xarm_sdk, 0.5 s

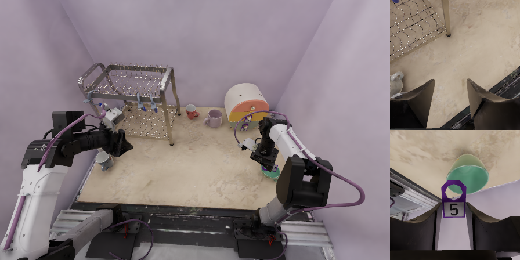R 252 -381 125, -10 -13 -99, 86 -52 -2, 39. L 238 244 307, 66 -47 -58, -58 -81 1, 55. Camera -91 -47 801, 63 4 -78, 4 -100 -1
right.set_servo_cartesian([252.2, -381.2, 125.2, -178.7, 9.4, 59.1])
right.set_gripper_position(373)
left.set_servo_cartesian([238.2, 243.8, 307.0, 179.4, -54.2, -35.0])
left.set_gripper_position(529)

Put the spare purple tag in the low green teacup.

right.set_servo_cartesian([262.4, -407.1, 127.2, -179.4, 14.8, 60.0])
right.set_gripper_position(267)
left.set_servo_cartesian([238.1, 243.6, 307.2, 179.4, -54.2, -35.0])
left.set_gripper_position(528)
